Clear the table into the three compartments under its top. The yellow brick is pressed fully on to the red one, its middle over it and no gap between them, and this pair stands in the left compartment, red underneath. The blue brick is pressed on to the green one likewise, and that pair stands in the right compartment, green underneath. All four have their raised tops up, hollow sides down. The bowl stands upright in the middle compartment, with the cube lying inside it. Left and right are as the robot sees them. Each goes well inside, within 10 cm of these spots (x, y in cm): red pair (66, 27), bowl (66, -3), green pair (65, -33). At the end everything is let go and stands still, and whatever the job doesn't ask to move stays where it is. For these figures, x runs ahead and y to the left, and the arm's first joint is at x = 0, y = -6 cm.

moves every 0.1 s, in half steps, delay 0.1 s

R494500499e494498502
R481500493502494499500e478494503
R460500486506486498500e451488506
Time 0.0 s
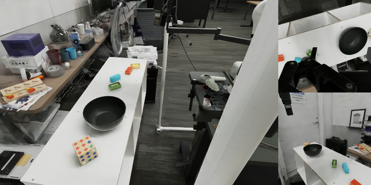C537 R518536399483597483465478409088e646446397

R430500474511478498500e417484509
R398504462514468496500e380480510
R369514447518460495500e342482508
R345528432519454492500e310490503
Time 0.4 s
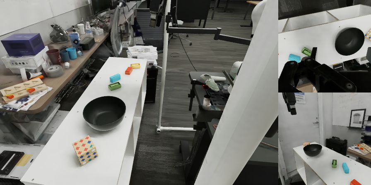C537 R512536395485598485474481405088e638445398

R327546415519448492500e286504495
R316566396519444492500e269524484
R313586379517442493500e261546476
R314606364517440493500e262570466
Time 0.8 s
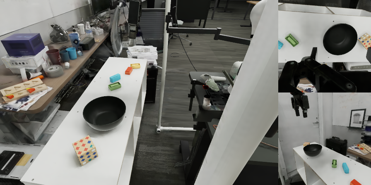C537 R492542381491599491497490400088e614445397

R324622350514440493500e270594453
R336638342513440494500e282614442
R354648340511442495500e302632436
R373654344509446496500e326644433
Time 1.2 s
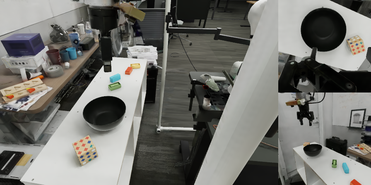C537 R472559359496600496526497404088e585455391

R393652352508450497500e351648431
R412644366506454498500e378648435
R427630383504460499500e401640441
R441610403503468501500e424626450
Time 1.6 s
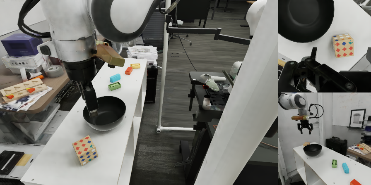C537 R462583336500600499549499413088e565473382

R452586427501474502500e443604461
R459554453501482502500e462576472
R466524474501488502500e477550484
R471504488502492503500
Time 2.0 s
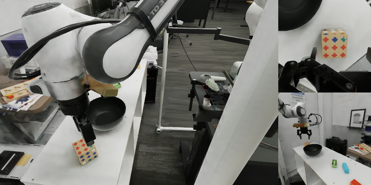C537 R458597325501600499558499419088e557486376

R477492498502494503500
R483490499
R487492502
R488494500
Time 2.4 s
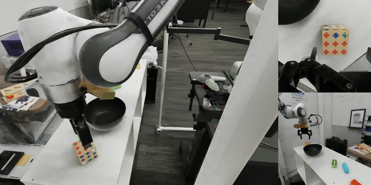C537 R456598324500600499559499419088e556488375

R491496501
R496498501
hold
hold
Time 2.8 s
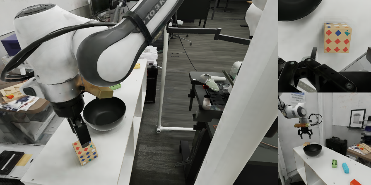C537 R455597325499600500560500420088e556489375

hold
hold
hold
hold
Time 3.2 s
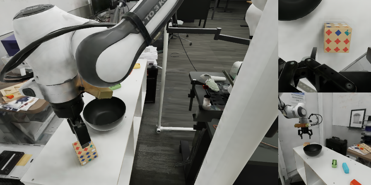C537 R455597325500600500561500421088e556489375

R500518500
R500538500
R500552500
R497560499498502501500
R491556497
R486552497499502506500
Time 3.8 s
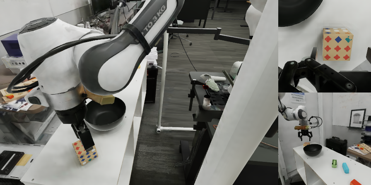C537 R456604325502600501561499421088e554492375

R484544498499502506500
R484540498497502507500
R483534497497504507500
R484532498497504507500
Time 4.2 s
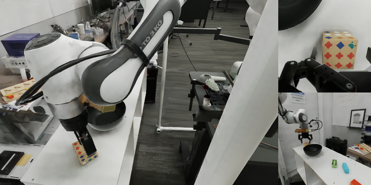C537 R457610325503600501561499421088e553496374

R484528498500504507500
R483524499500504507500
R483518499500504507500
R484516498500504507500
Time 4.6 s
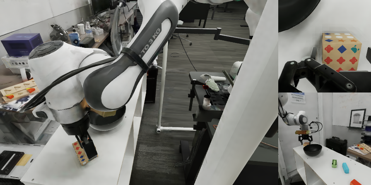C537 R457614325503600501561499421088e552498374

R486516500500504507500
R486518500500504507500
R486518500500504507500
R486514500500504507500
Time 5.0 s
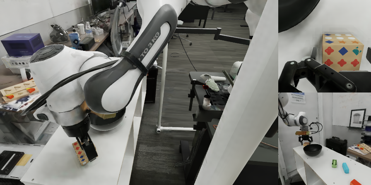C537 R457616325503600500561498421088e552499374

R486510500500504507500
R484506501500504507500
R484504501500504507500
R488502500500504507500
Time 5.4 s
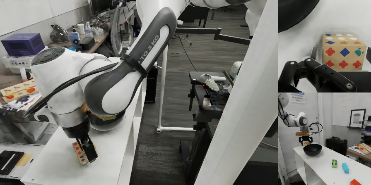C537 R456617325502600500561499421088e552500374

R493502500
hold
hold
R504500502
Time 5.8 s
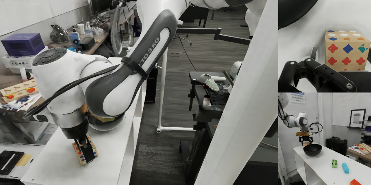C537 R454617324499600500560501420088e552501373

R504500502
R506500501
R506500501
R506500501
R504498502
R504496502
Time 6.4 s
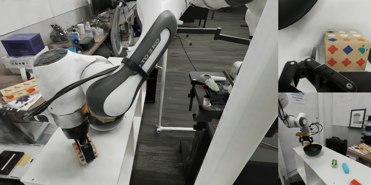C537 R454618324499600500560501420088e552501373

R503496501
R501496502
R501496502499500498460
R501494502499500498460
R501494502499500498460
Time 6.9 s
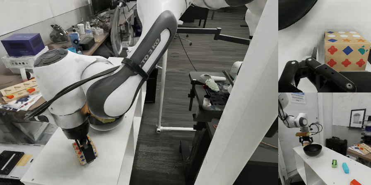C537 R454618324499600500560501420080e552501373

R501494502499500498460
R504496502499500498460
R504498502499500498460
R504468502500502500460
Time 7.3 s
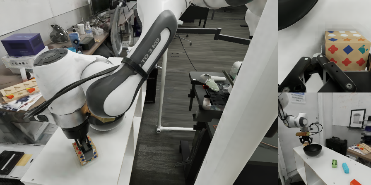C537 R454618325499600500559501420059e552500373

R502440503500502500460
R506404513500512500490
R513380523501520497490
R522382541499526496490
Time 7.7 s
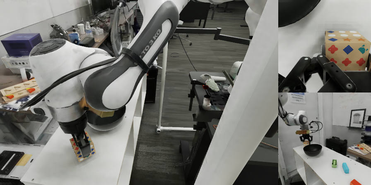C537 R453611325497600500557502418058e553496374

R531392554499530496490
R537420567498532494490
R541444576498532494490
R544468581498532494490
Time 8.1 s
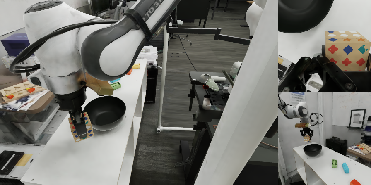C537 R454595333497600501546502411058e557485378

R542482582499532496490
R537492578498532497490
R532494574496530501490
R527498571496530501490
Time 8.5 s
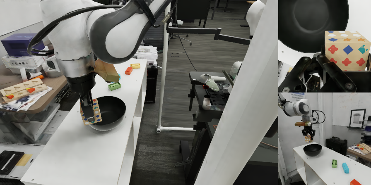C537 R459593347500600502532502405058e561477383

R526500569494530502490
R523506557495528503490
R518512546495524503490
R514518529497520502490
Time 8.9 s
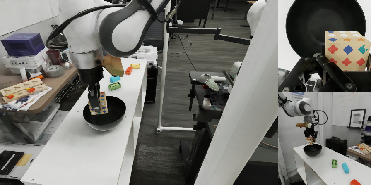C537 R462594359500600502518502402058e564473387

R509520518497518502490
R504524509497518502490
R500524507495516503490
R497522502495514503490
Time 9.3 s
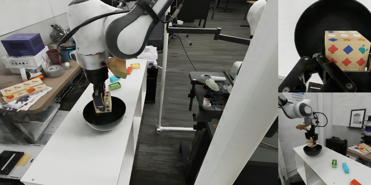C537 R465598364501600502510502401058e565472388

R493522500495512503490
R491522497497510502490
R488522493497508502490
R486518490497506502490
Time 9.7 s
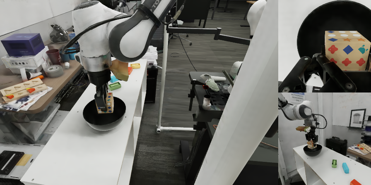C537 R466600365501600502505502400058e564472388

R483520489495506503490
R482522490495506503490
R483524492495506503490
R483524492497506502490
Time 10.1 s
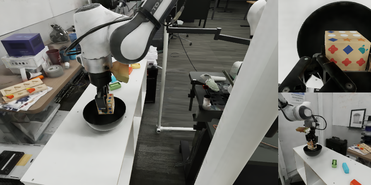C537 R467602366500600502503502400058e564472388

R483520492497506502490
R483514489497504502490
R482510488
R482508488
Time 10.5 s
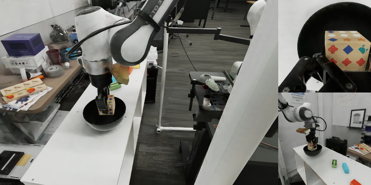C537 R467604366501600502501502400058e563473388

R482508488
R482508488
R485506491
R486504493
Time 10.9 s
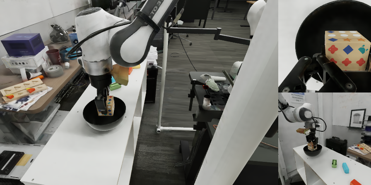C537 R466604366500600501500501400058e563473388

R489502495
R495500496
hold
hold
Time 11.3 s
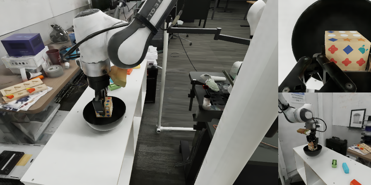C537 R464605365499600500500500400058e562474388

R502498503
R502498503
R504498502
R504498502
R504498499
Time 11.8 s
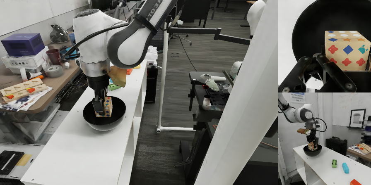C537 R464605365499600500500500400058e562475387

R504498499
R504498499
R503498501
R504508502
R504516502
R504528502
R504538502
R501542502
R496542501
R491536501
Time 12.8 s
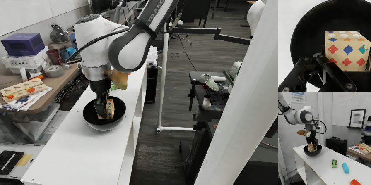C537 R466609365501600501500501400058e561476387

R488532500
R487528499499500506490
R484526498499500506490
R484524498499500506490
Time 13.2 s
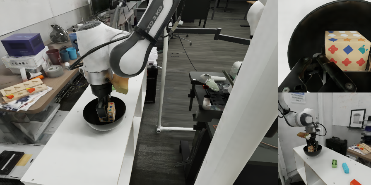C537 R466613365502600501500501400058e559478387

R484522498
R486520497
R486520497
R487516499
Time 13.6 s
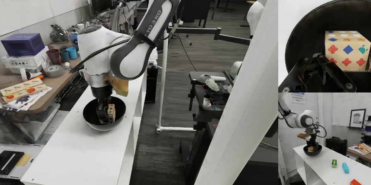C537 R466615365501600501500501400058e559479387

R487512499
R487508499
R486506497
R486506497
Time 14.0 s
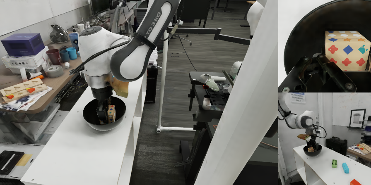C537 R466616365501600501500501400058e558480387

R489506498
R493506500
R496504501
hold
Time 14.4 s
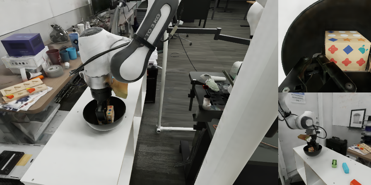C537 R465617365499600500500500400058e558481387

hold
hold
hold
R501500502500498500515
R503500501500498500515
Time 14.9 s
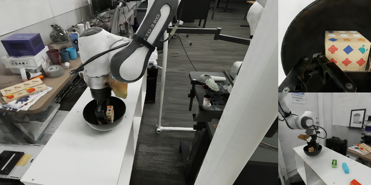C537 R464617365499600500500500400058e558481387

R503500501500498500515
R503500501500500500510
R503482501
R503464501
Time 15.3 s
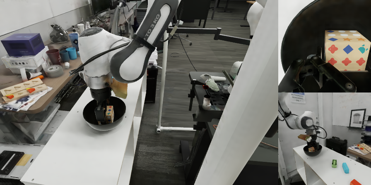C537 R464617365499600500500500400073e558481387

R503426501
R507392503
R514386524495500496500
R523396545489500495500
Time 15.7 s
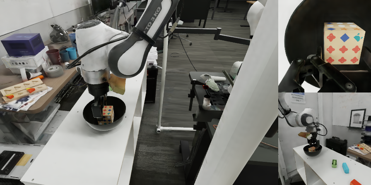C537 R461610365496600500500500400073e559478388

R531430568481500493500
R538462587476500492500
R541484591473500492500
R540492586473500492500
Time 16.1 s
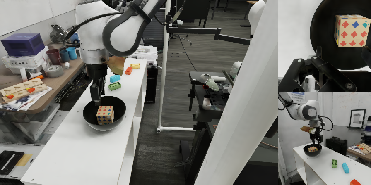C537 R460600375496600493500493400073e563472393

R536496570474498493500
R532496553474498493500
R531502530480498494500
R529512512482498495500
